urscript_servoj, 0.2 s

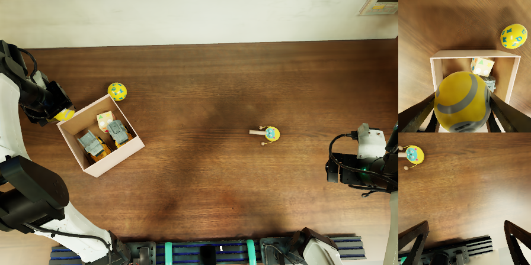R joints -29 62 62 -73 0 -20, 193 -353 196, 26 -14 -96, -15 -98 10, 95. L joints 23 114 110 -78 7 -13, 383 394 175, 16 -6 -98, 59 -80 15, 48. Camera 71 25 792, 36 -1 -93, -3 -100 0
servoj([-0.5064, 1.0905, 1.0847, -1.2713, -0.0076, -0.3544]) # right
rq_move(0) # right
servoj([0.3968, 1.9823, 1.9119, -1.3593, 0.1261, -0.2252]) # left
rq_move(124) # left

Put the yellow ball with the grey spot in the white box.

servoj([0.3676, 1.9995, 1.9185, -1.3903, 0.1593, -0.2404]) # left
rq_move(240) # left
